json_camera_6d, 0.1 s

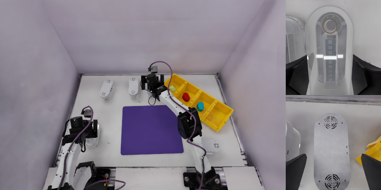R 63 -80 1089, -4 -43 90, 100 -6 1, 94. L -315 219 934, 1 -8 100, 100 2 0, 61. Camera 989, -1 -55 -84
{"right": {"position": [0.063, -0.080, 1.089], "rotation": [-0.050, -0.899, -0.435, 0.998, -0.061, 0.012], "gripper": 0.094}, "left": {"position": [-0.315, 0.219, 0.934], "rotation": [0.017, -0.997, -0.079, 1.000, 0.018, -0.005], "gripper": 0.061}}

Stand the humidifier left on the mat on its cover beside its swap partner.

{"right": {"position": [0.065, -0.077, 1.091], "rotation": [-0.045, -0.904, -0.424, 0.998, -0.056, 0.015], "gripper": 0.095}, "left": {"position": [-0.310, 0.237, 0.939], "rotation": [0.022, -1.000, -0.009, 0.999, 0.022, -0.030], "gripper": 0.020}}
